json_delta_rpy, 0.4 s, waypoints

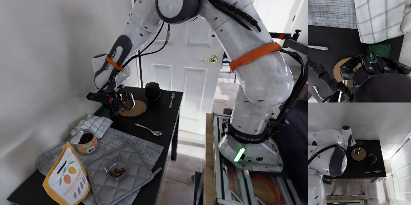R 640 -98 18, -1 0 -100, 99 -11 -1, 28. Camera 182 498 547, 27 -80 -54, -95 -30 -3

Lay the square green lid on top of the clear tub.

{"arm": {"position": {"x": 3.7, "y": -1.0, "z": 25.2}, "rotation": {"roll": -0.1, "pitch": -0.4, "yaw": -0.2}, "grip": 0.00}}
